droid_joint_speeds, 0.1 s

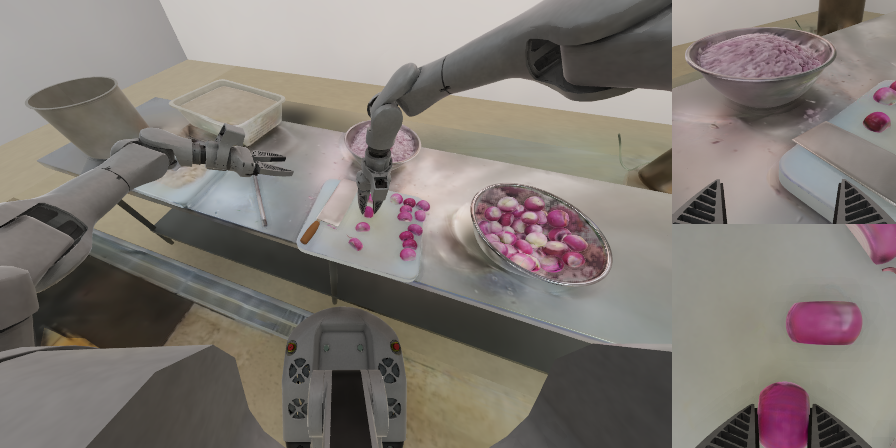R joints 53 -14 -136 -70 -4 41 44, 525 -88 50, 0 -1 -100, -4 100 -1, 33. L joints 12 57 43 -68 -42 3 -62, 638 204 158, 38 -80 -47, -91 -42 0, 75. Base. Head 0 54. Camera 50 26 626, 58 0 -81, 0 -100 -1

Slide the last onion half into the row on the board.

[-0.04, 0.06, 0.00, 0.11, 0.00, 0.01, 0.02, 0.62, 0.00, 0.00, 0.00, 0.00, 0.00, 0.00, 0.00, 0.38, 0.000, 0.000, 0.00, 0.00, 0.00]
